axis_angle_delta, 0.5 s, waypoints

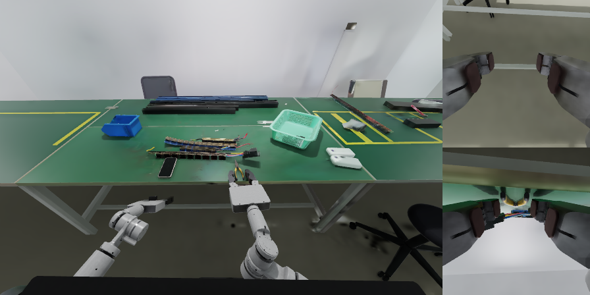R 631 -94 24, 93 9 -34, -9 100 1, 74. L 632 408 -252, 67 -2 -75, -1 -100 2, 102. Base. Camera 57 0 683, 77 1 -63, 1 -100 0

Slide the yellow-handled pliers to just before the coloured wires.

right position: -0.3 -0.1 2.2; rotation: -0.62 0.79 0.07 1.5; gripper: 7.7
left position: 0.0 0.0 0.0
base: 0.0 0.0 0.0
